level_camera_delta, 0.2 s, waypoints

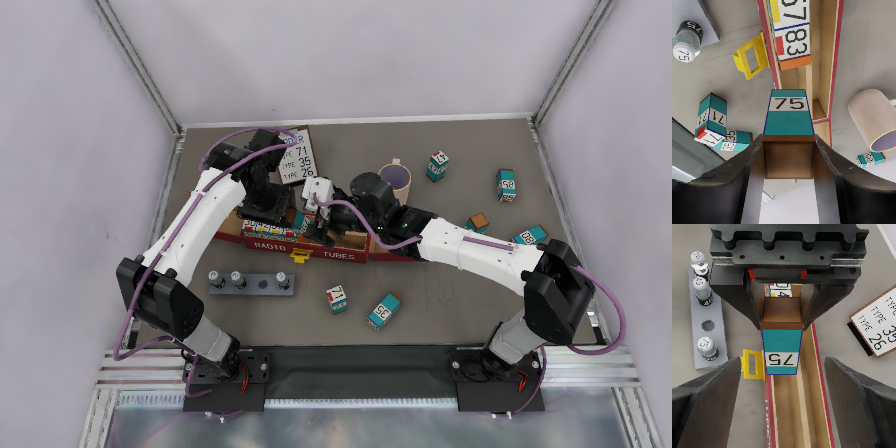R -89 734 425, -89 33 31, 25 -21 95, 69. L -143 754 443, 2 98 20, 26 -20 95, 35. Camera 965, -4 87 49, 100 5 0

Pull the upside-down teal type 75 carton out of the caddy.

R500500501500501500501 L500498501501500500488
